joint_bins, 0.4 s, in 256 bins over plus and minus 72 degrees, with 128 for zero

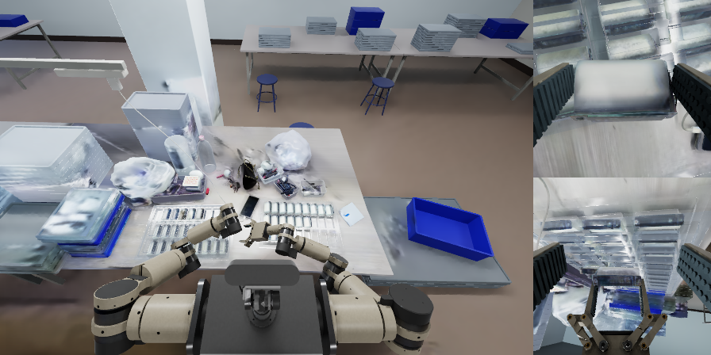R joints 148 -114 26 66 40 -63 -5, 410 107 138, 25 68 -69, -97 22 -14, 75. L joints -132 -108 151 -82 -13 126 -144, 448 240 127, 20 28 -94, 97 -19 15, 68. Camera -104 0 1184, 65 -1 -76, 0 -100 2

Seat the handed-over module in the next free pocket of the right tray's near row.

130 130 123 129 131 130 131 255 129 109 137 145 130 123 120 192
